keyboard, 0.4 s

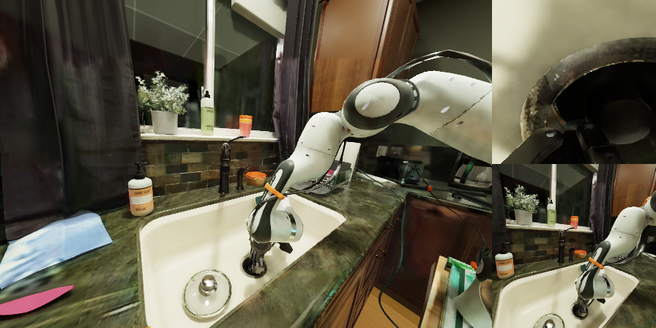R 59 550 511, -23 97 -2, 12 0 -99, 35. Camera 305, 1 21 98, 100 -6 0

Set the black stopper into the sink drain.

> d1 r1 z11
